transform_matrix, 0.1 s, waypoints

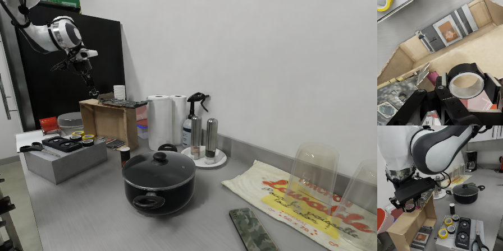R 607 433 295, 24 -5 -97, 17 98 -1, 46. Camera 270 -605 441, 68 67 -30, 71 -70 3
matrix: -0.954 0.174 0.244 0.607 0.166 0.985 -0.055 0.433 -0.250 -0.012 -0.968 0.295; gripper: 0.046

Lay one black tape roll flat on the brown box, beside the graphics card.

matrix: -0.955 0.214 0.203 0.635 0.209 0.977 -0.046 0.454 -0.208 -0.001 -0.978 0.264; gripper: 0.006
